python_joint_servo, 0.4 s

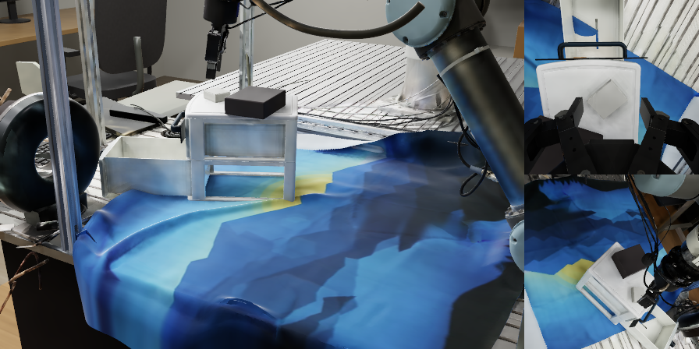R joints -12 -52 32 -77 -86 -35, 773 -31 263, 14 4 -99, 42 -91 2, 73. Camera 33 1107 564, 44 -82 -37, -88 -48 1
arm.servo_j([-0.206, -0.907, 0.566, -1.347, -1.496, -0.615])
arm.gripper.move(0.073)

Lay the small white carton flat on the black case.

arm.servo_j([-0.220, -0.879, 0.524, -1.316, -1.474, -0.636])
arm.gripper.move(0.072)
